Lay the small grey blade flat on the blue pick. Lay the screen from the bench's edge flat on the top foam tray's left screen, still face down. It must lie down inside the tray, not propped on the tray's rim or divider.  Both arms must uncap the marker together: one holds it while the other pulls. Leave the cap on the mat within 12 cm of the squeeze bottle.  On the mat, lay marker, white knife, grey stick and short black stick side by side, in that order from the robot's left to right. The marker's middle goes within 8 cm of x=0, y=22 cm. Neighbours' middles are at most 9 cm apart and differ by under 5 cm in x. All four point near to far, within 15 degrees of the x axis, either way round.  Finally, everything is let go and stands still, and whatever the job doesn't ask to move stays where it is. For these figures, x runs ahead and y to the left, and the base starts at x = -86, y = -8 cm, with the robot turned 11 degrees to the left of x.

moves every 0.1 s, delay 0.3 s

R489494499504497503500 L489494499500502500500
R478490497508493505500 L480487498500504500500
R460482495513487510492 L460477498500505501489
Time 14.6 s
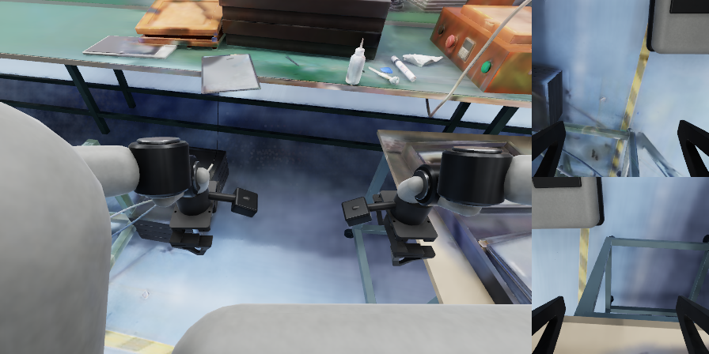C546 R563614317501600497503503600089e616524265 L470612322499600502500502400089e415522266

R451478493517484512492e495478492 L450469499501507501489
R444473492520483514489e489468495 L439465498501507501485e506456448
R442466498523482514494 L437465496499507501491
R439463503524480514490 L436463497500507502486
R438466498523480514494 L440463498501508501492
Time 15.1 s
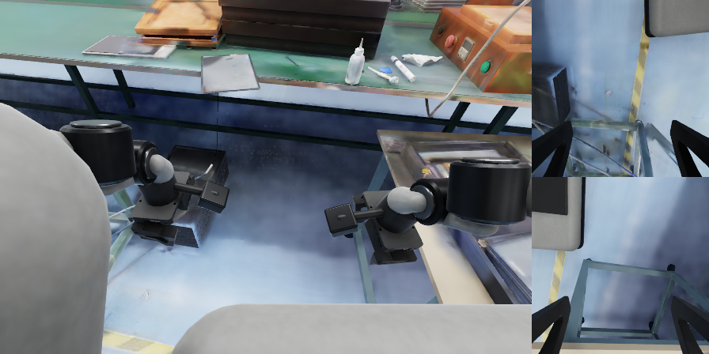C546 R546607313486598515486483598080e615520263 L456603321501600501487502401076e414512254

R437467493522480514490 L440465496500508500487
R437467493522480515494 L439465496500508500491
R437468492522480515490 L441465496500508500486
R437470490522480514494e477504537 L442465496500508500492
R437472487520479514490e473508541 L443466496500508500487
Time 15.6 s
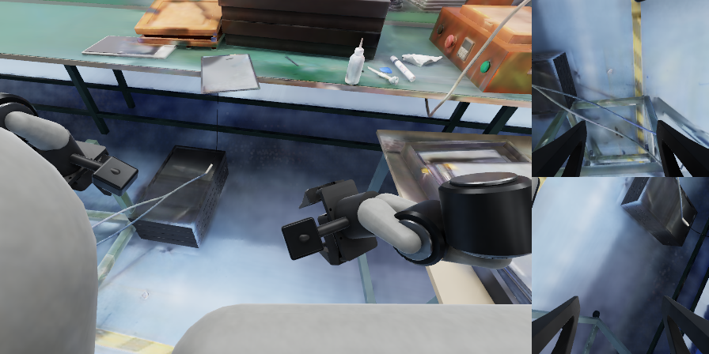C546 R514588313450575544467437570062e607511269 L422584320500600500469500405050e418500237

R438471490521480514494 L443468496499508500491
R442474490520482513491 L448473496499508500487
R444475489519482513494 L454475499499509499493
R458481492514487510494e480522524 L468483500499507499493
R470487494509490507500e488522516 L477490501499504499500
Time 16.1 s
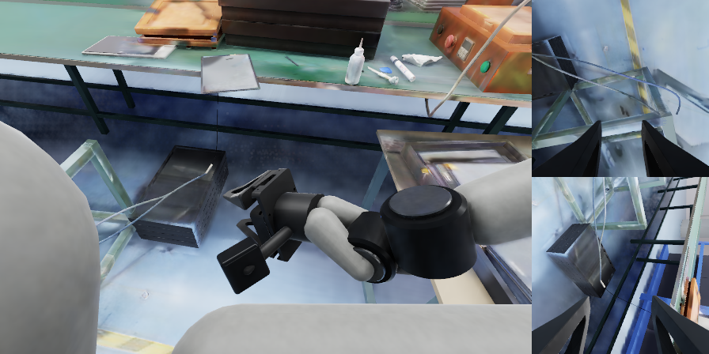C546 R483573309420541544469409529047e597515285 L391565318498600501456500410028e418498238

R486497495503495502500 L494499501499503498500
R495502498 L500501503
R498502499 L504503502
R498502499 L503503502
R499502499 L503502502
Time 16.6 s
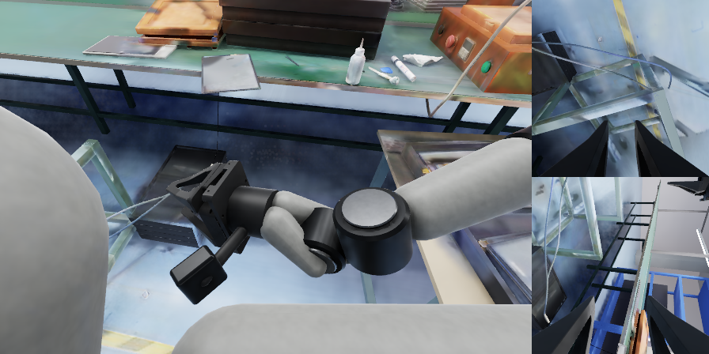C546 R471566307411526538477403510041e591521294 L380558317499600500450500413021e416501245

R499502499 L503502502
R499502500 L502502501
hold
hold
hold
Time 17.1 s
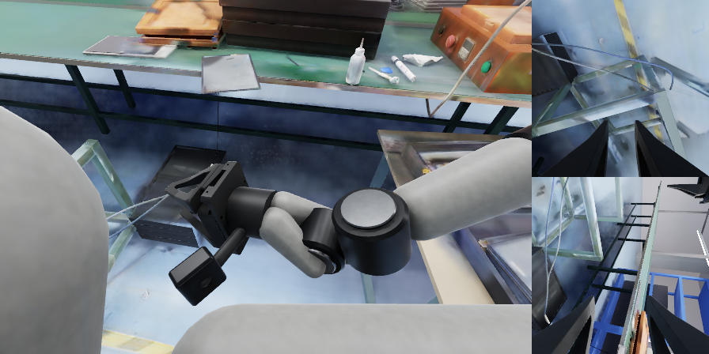C546 R470566307411526538476403510041e590521294 L380559318500600500450500413021e416501246

B505501497
B510503494
B514504492
B517505490
B518506490
B518506490
B518506490
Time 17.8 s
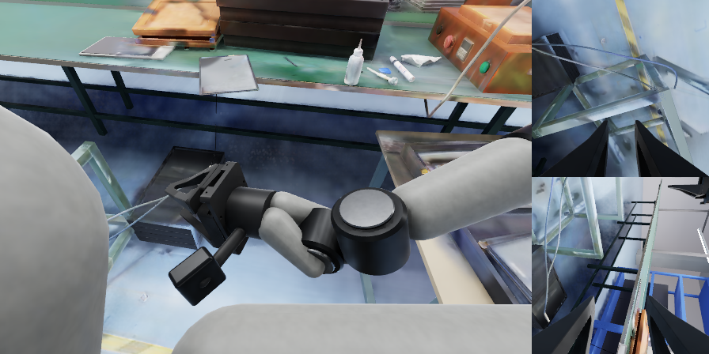C546 R466569311411526537476403510041e586524298 L376562321500600500450500413021e412504248

B518506490
B518506490
B518506490
B518505490
B518505491
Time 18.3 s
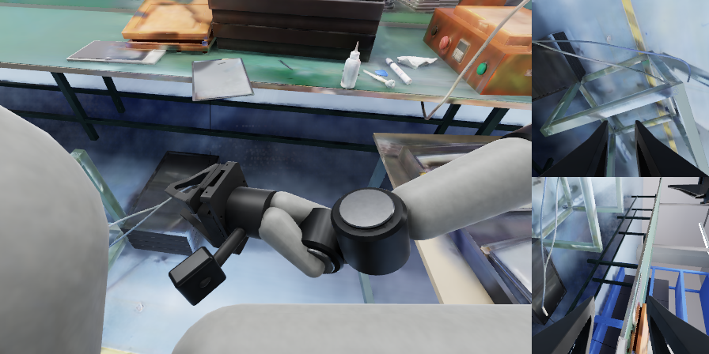C545 R468567307411526537476403510041e588522294 L378559317500600500450500413021e414501245

B518505490
B518506490
B518506490
B518506490
B518506490
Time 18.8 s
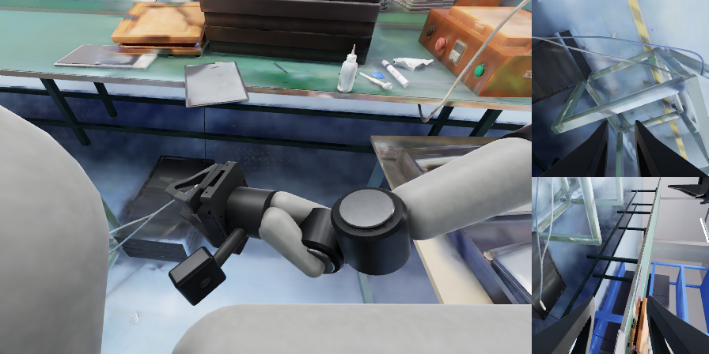C546 R469570306411526537476403510041e589525293 L379562316500600500450500413021e414504244

B518506490
B518506491
B518506490
B518506491
B518506490
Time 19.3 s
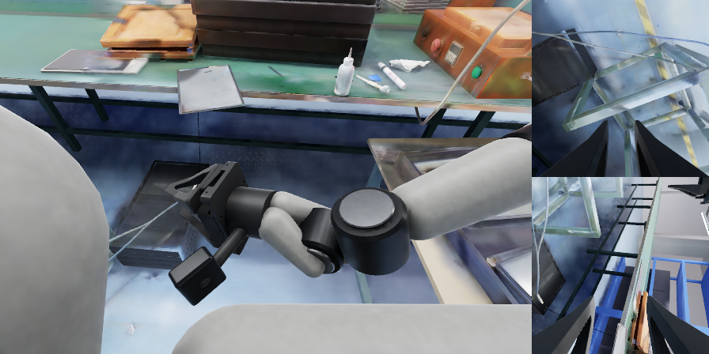C546 R466572310411526537476403510041e586527297 L376565320500600500450500413021e412506247

B518506490
B518506490
B518506490
B518505490
B518505490
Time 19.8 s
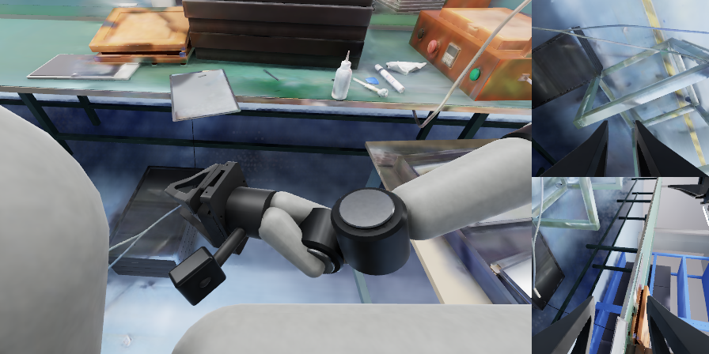C546 R471569308411526538476403510041e591524295 L381562319500600500450500414021e417504246

B518505490
B518506491
B518506490
B518506490
B518506490
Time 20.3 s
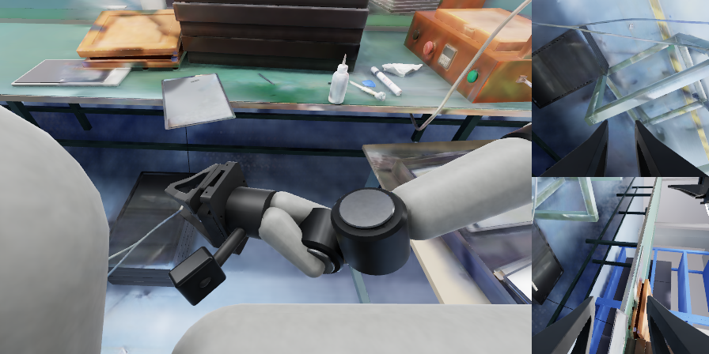C546 R469569308411526537476403510041e589524296 L379562318500600500450500413021e415503246

B518506490
B518506490
B518506491
B518506491
B518506490
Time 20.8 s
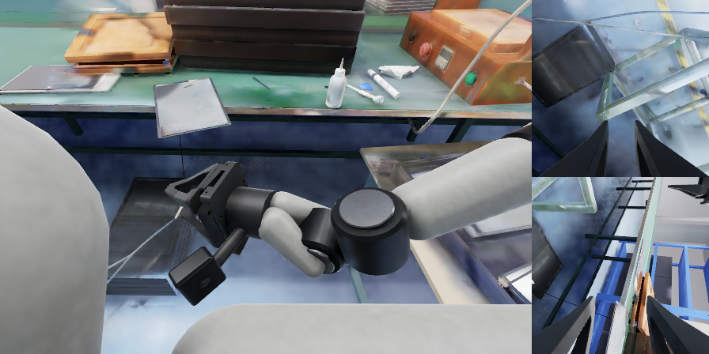C546 R469570309411526538476403510041e589524295 L379562320500600500450500414021e414504247

B518506490
B518506490
B518506490
B518506490
B518506490
